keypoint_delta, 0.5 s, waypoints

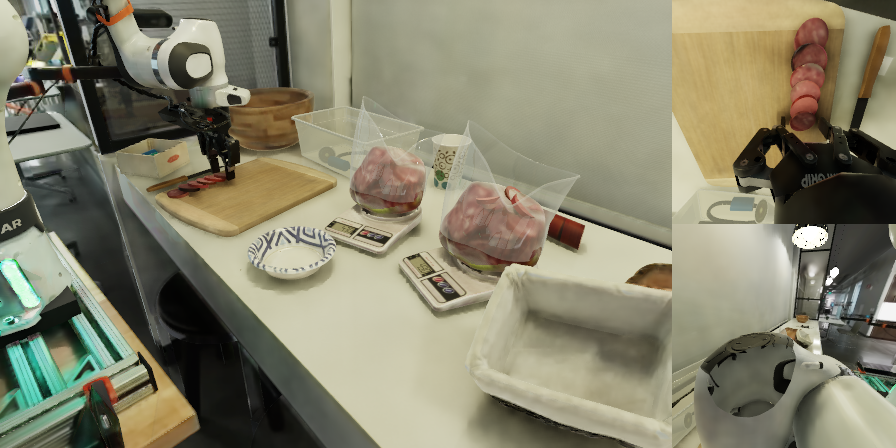R -291 381 1003, -1 100 2, -73 -2 68, 62. Camera 416, -2 47 88, 100 3 0

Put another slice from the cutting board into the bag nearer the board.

R526459467455499568544497485
